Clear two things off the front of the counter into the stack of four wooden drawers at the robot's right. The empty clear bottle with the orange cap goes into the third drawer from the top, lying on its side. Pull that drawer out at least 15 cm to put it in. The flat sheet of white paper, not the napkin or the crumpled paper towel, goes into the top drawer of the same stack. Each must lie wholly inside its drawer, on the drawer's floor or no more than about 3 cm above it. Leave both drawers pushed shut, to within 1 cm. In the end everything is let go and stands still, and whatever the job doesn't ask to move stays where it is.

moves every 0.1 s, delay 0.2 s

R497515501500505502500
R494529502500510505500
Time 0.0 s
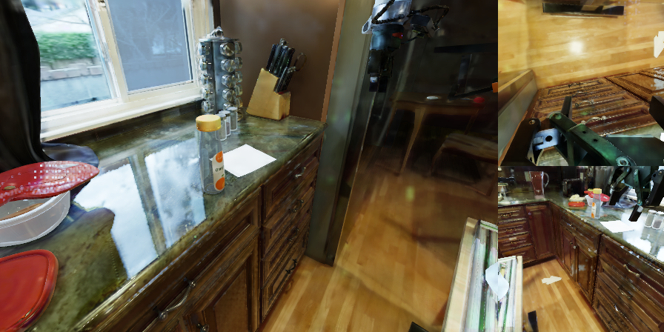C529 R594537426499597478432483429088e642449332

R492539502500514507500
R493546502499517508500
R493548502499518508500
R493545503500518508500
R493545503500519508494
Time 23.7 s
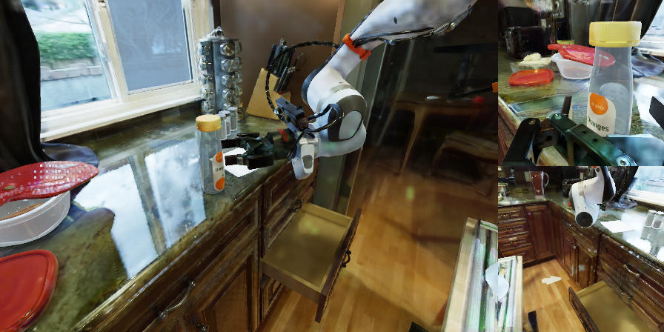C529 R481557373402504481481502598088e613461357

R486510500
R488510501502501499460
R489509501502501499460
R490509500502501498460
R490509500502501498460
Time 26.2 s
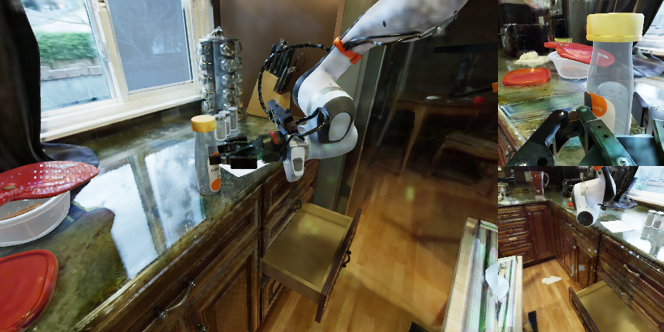C529 R476559373402505482482501598048e610463359

R502500499500500500516
R500495499500500502507
R500493500
R500492500
R500492500
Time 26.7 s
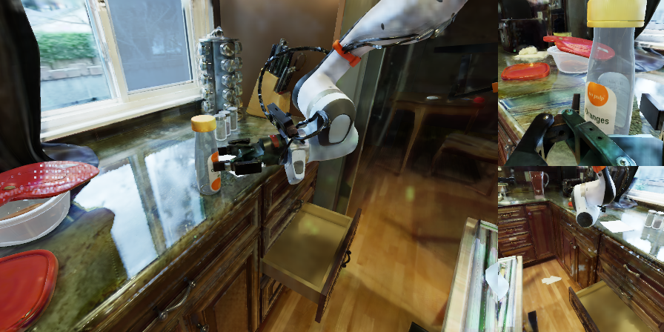C529 R477562373402507482482501598071e610464360

R500493500
R501494501
R501496501
R502497501
R499498500
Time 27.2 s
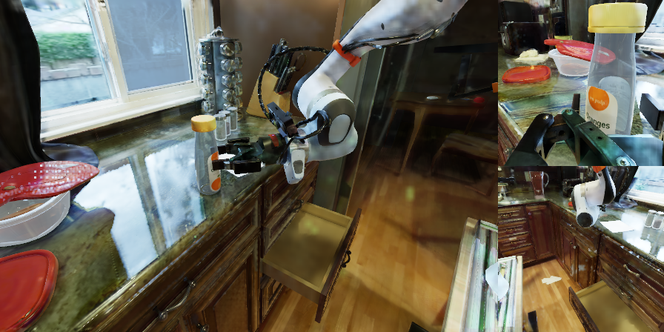C529 R477561372402505482482501598071e610464360

R496499499
R494501499
R492501498
R490502497
R490502496
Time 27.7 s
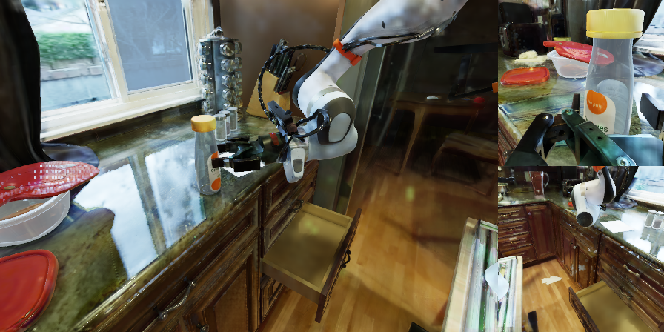C529 R476559373402505482482500598071e610464360

R492504497
R493505497
R494506498
R494506498
R494506498
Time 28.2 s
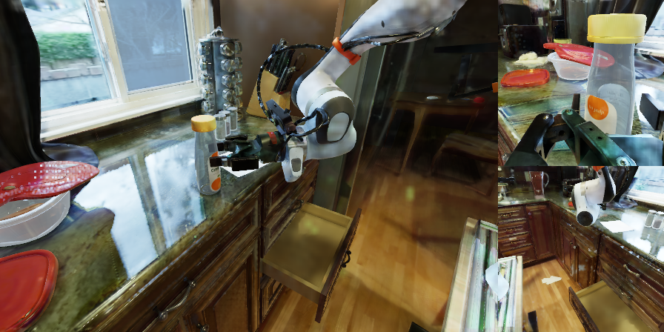C529 R475559372402504482482500598071e609464360

R494506499
R495506500
R496504501
R498503501
hold
hold
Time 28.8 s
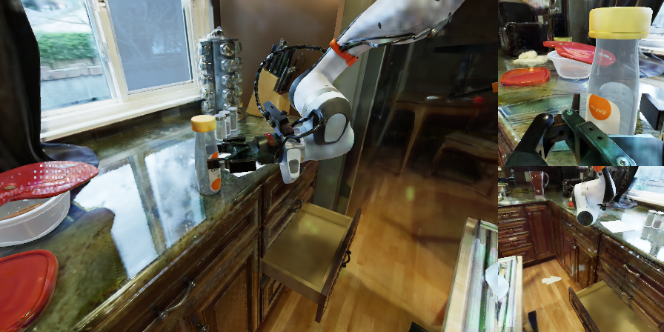C529 R474560372402505482482501598071e609465360

hold
hold
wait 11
R501499500500500500460
R501499500500500500460
R501499500500500500460
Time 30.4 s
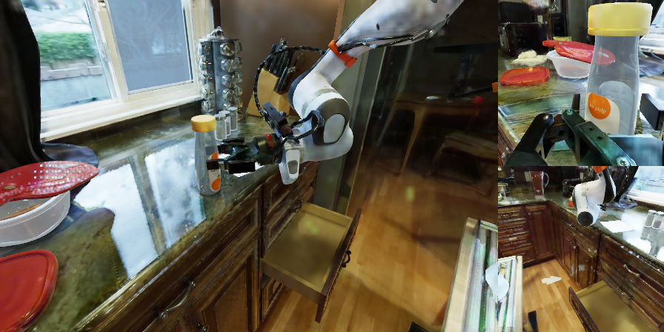C529 R474560372402505482482501598068e608465361

R501499500500500500460
R501499500500500500460
R501499500500500500460
R501499500500500500460
hold
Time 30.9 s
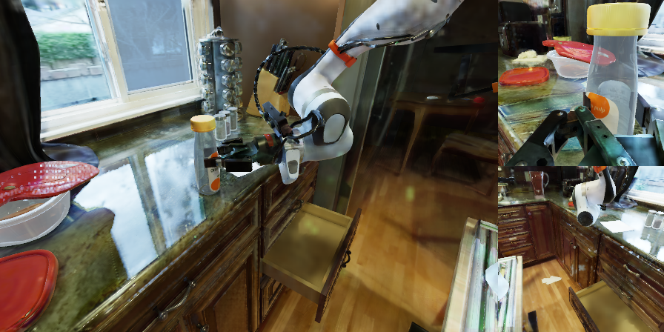C529 R474560372402505482482501598050e609464360

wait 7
R515488502501499498490
R530475504503499497490
R543476507505498495490
R551482507506497493490
R555489505507497492490
R541494501505497494490
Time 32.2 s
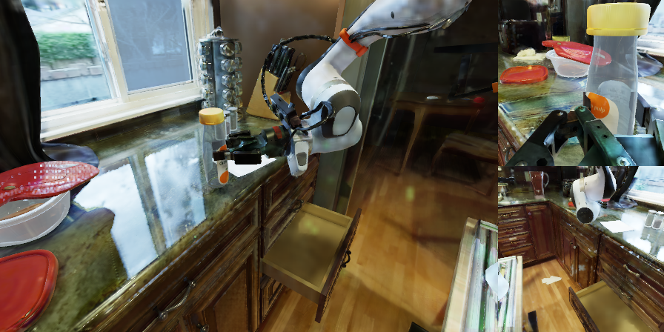C529 R482556375402509483482497598050e614460354

R541497501505497495490
R541497502505497495490
R546497504505496494490
R536494503503497496490
R537492503504496497490
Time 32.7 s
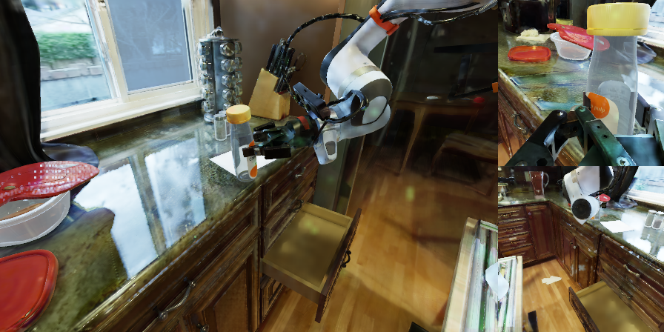C529 R497556378403519483481491598050e620453343

R539492501504496496490
R545493503505496495490
R535492501504496497490
R536491501504496497490
R538492501504496496490
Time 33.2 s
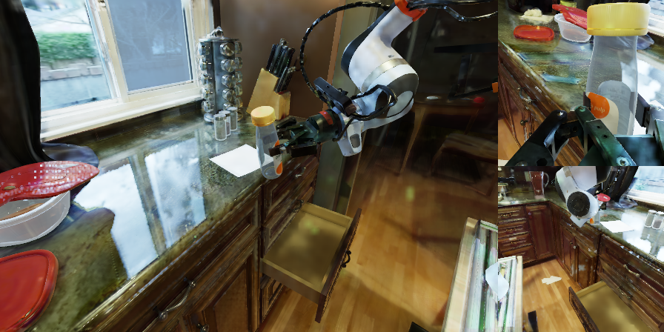C529 R513557382406529484478484596050e626450332

R543493502505496495490
R534492501503496497490
R534495502504496497490
R535499504505496496490
R536502506505496495490
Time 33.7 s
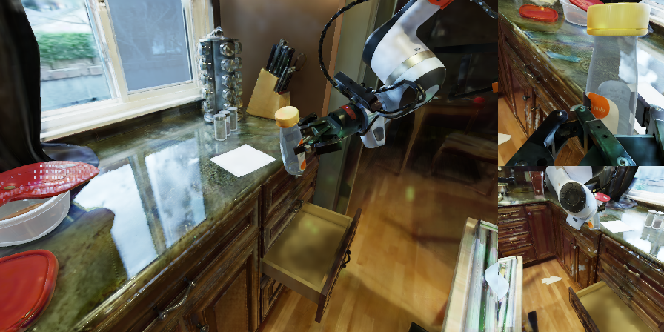C529 R527558385408537485475478595050e630449323

R532512510506495494490
R526520513507495494490
R520529517508495494490
R511523513506495496490
R509528515506495496490
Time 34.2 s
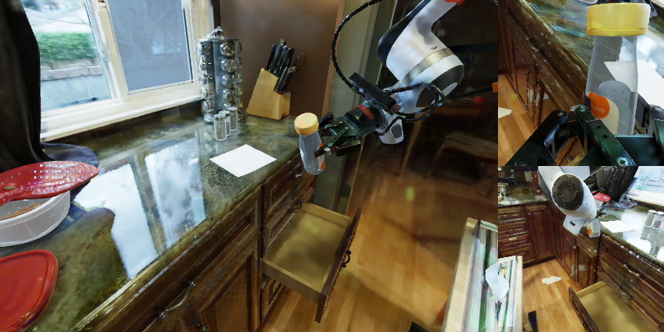C529 R540564389413547487472473592050e631449321

R508532518506495495490
R509537523507494494490
R504529520505495496490
R503531523506495496490
R504534525507494495490
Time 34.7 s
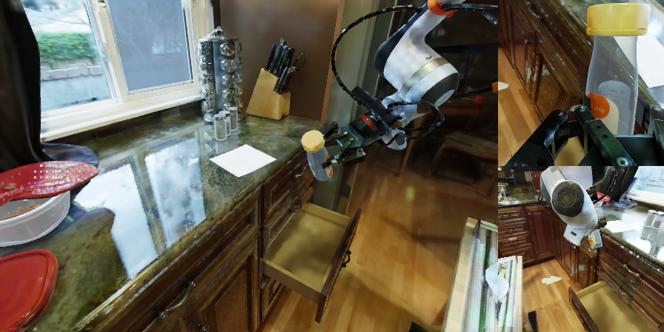C529 R547575394418556490467468589050e630449328

R507539527508494494490
R503532522505495496490
R503534523505495496490
R505537525506494495490
R507541528508494494490
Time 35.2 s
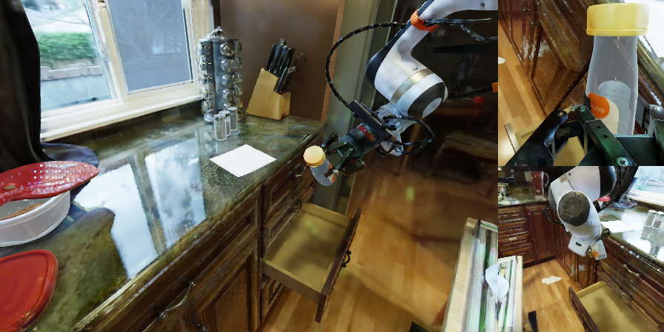C529 R552586400423564493462464585050e628451339

R503534523506495496490
R503536524506495496490
R505539525507495496490
R507543528508495495490
R503536523506496496490
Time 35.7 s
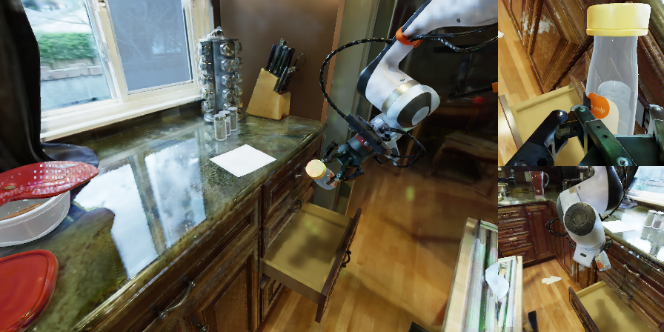C529 R557596407429570497457460581050e627454349

R503539524506496496490
R504541526507496495490
R506546529508496494490
R502539523506496496490
R503542523506496496490e484528538
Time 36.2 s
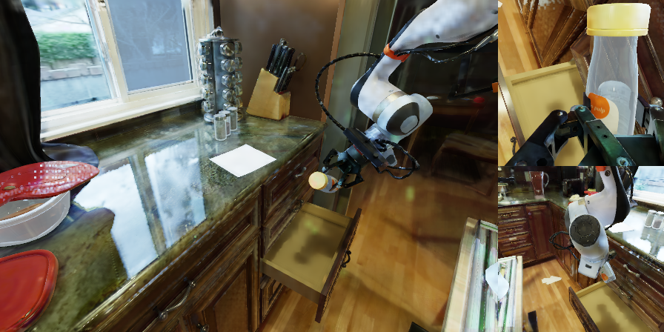C529 R563607414435576501451457576050e626458360

R504545524507496494490e482530538
R507549526509496493490
R503542521507496494490
R505544522507496494490
R507547525508496493490
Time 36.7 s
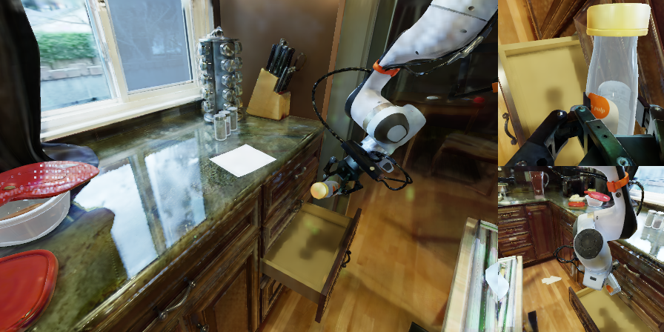C529 R568620422441581507446454571050e623466371

R510551528509496492490
R507544522507496493490
R508547522507496492490
R509549524508495491490
R511553526509495490490
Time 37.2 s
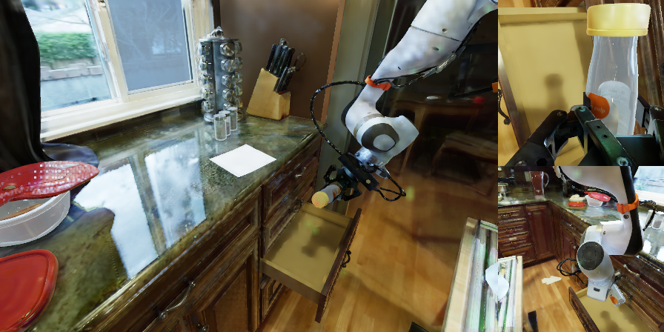C529 R573631428447584514442453566050e620474379

R508546521507495492490
R506550519507495492490
R504554519507496492490
R504560520508496491490
R502550515506495492490
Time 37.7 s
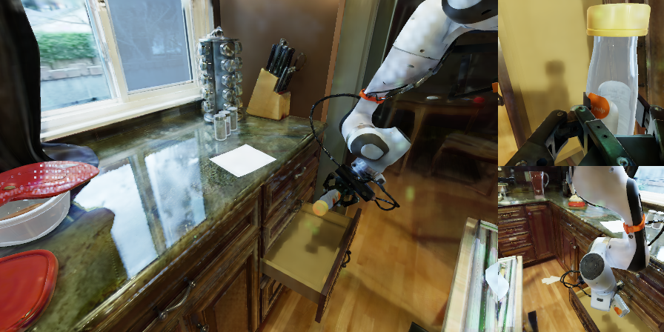C529 R576641434453586519437452561050e616483385

R499553513506495492490
R497556513506495493490
R496561514507495492490
R497553512506495494490e466549503
R496555511505495494490e466553501
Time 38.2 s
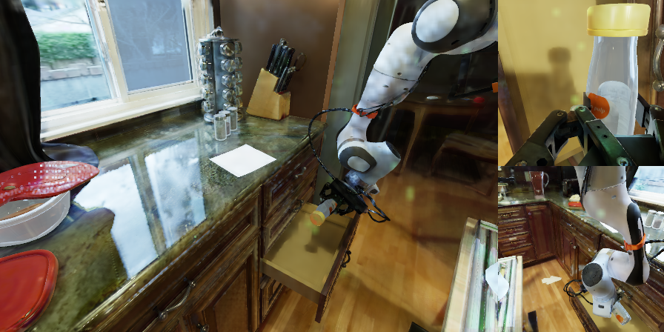C529 R577655438459588525434453558050e607494389

R496557512506495494490
R495561514507495493490
R497550512506494494490
R496553511504494495490
R495554513504495496490
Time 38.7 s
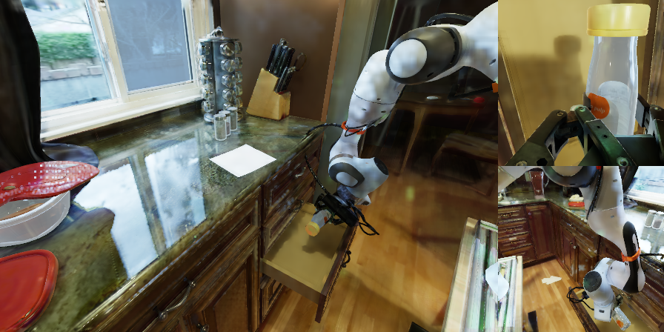C529 R574671440464589529431454555050e598510389

R495555514504496497490
R496554512503496497490
R497551509503495496490
R498545508502495496490
R499536506502496496490
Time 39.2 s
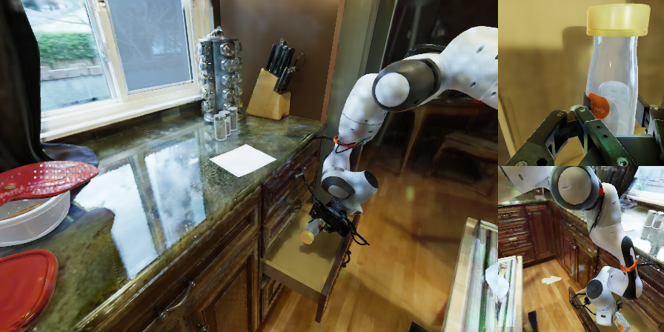C529 R572683443464588529430453554050e594522390

R500532505502496496490
R501528504502496496490
R501527503501497496490
R502526502501497496490
R502526501501497496490
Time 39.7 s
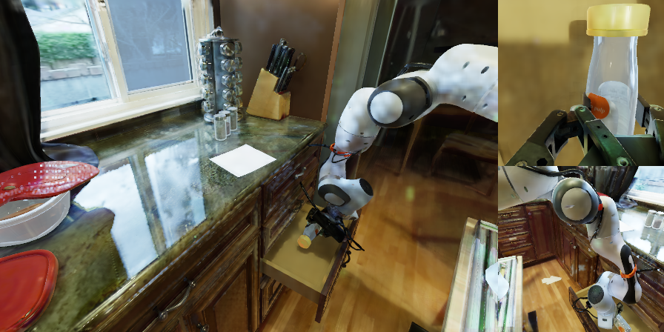C529 R570690445463588530430452553050e594530390

R502526499501497496490
R503525499501497496490
R503524499500497496490
R504521499500497496490
R504518498501497497490e493519493
